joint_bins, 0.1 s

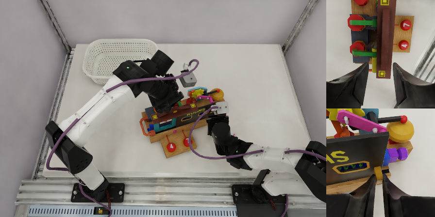R joints 50 71 18 33 43 10, 281 -139 101, 96 9 -26, 11 -99 6, 13. L joints -43 92 101 -68 12 22, 249 45 247, 22 -50 -84, -93 -37 -2, 41. Camera -182 46 958, 50 1 -86, 1 -100 -1

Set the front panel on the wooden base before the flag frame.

128 128 127 129 125 127 91 128 128 128 128 128 128 116
